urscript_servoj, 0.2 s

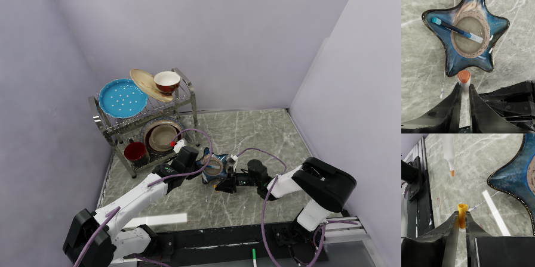R joints 37 99 22 59 -40 26, 202 2 87, 18 96 -22, 77 -28 -58, 11. L joints -41 73 51 -27 -12 -57, 260 85 159, 63 -28 -72, 17 -86 48, 11. Camera -97 78 850, 63 -2 -78, -7 -100 -3
servoj([0.6484, 1.7193, 0.3853, 1.0240, -0.7010, 0.4452]) # right
rq_move(223) # right
servoj([-0.7207, 1.2704, 0.8923, -0.4683, -0.2075, -0.9870]) # left
rq_move(222) # left

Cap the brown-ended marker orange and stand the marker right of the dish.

servoj([0.6447, 1.6969, 0.4107, 1.0701, -0.7151, 0.4541]) # right
rq_move(255) # right
servoj([-0.7276, 1.2567, 0.9014, -0.4159, -0.1960, -0.9823]) # left
rq_move(255) # left
